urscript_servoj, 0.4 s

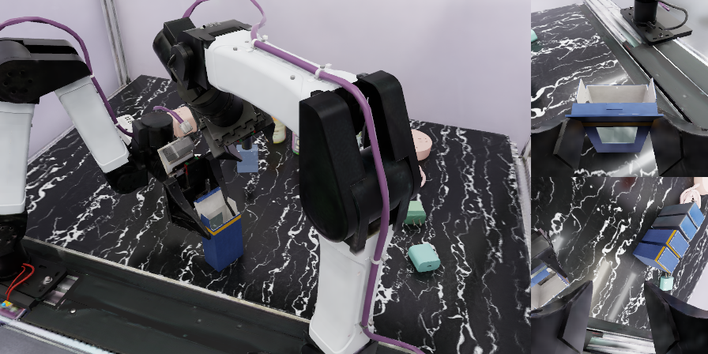R joints 59 91 88 -61 35 6, 252 -59 228, 68 2 -73, 52 -71 46, 55. L joints -35 112 33 72 76 8, 187 -23 96, -36 -93 -3, -93 36 -3, 62. Camera -305 -324 651, 72 31 -63, 40 -92 0
servoj([1.0286, 1.5967, 1.5423, -1.0611, 0.6049, 0.1119]) # right
rq_move(92) # right
servoj([-0.6193, 1.9507, 0.5831, 1.2563, 1.3279, 0.1368]) # left
rq_move(72) # left

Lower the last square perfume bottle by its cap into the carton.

servoj([0.8380, 1.8256, 1.7605, -1.0045, 0.3863, 0.0657]) # right
servoj([-0.6027, 1.9909, 0.5686, 1.2783, 1.3132, 0.1075]) # left
rq_move(86) # left
